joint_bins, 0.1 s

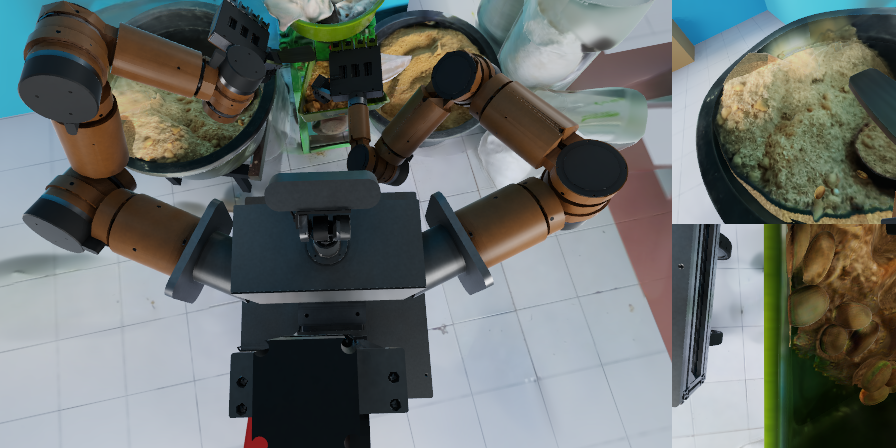R joints -7 104 140 83 18 -117 -49, 441 -39 615, 17 10 -98, -82 57 -8, 28, tips -97 -80 142, -90 -105 142, -65 -121 143, -37 -90 42, -19 -109 34. L joints -73 94 -152 107 -86 -79 98, 473 228 665, -7 47 -88, 91 39 13, 24, tips -95 79 145, -99 117 143, -61 115 140, -37 91 42, -18 109 36. Camera -221 -20 1591, 25 0 -97, -3 -100 -1

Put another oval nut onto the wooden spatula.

129 126 128 131 126 129 129 47 128 128 128 128 128 128 128 128 128 128 128 128 128 128 128 128 128 128 128 128 128 128 39 128 128 128 128 128 128 128 128 128 128 128 128 128 128 128
